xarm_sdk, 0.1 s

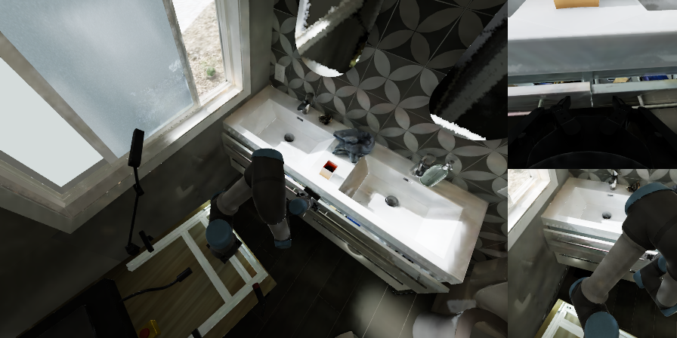R 506 -206 -94, 64 -3 -77, -6 -100 -1, 85. Camera -106 -306 1109, 40 35 -85, 65 -76 -1
arm.set_servo_cartesian([506.1, -206.2, -94.1, -179.1, -39.5, -4.0])
arm.set_gripper_position(848)

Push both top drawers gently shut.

arm.set_servo_cartesian([524.4, -206.3, -92.9, -179.2, -39.7, -3.8])
arm.set_gripper_position(850)
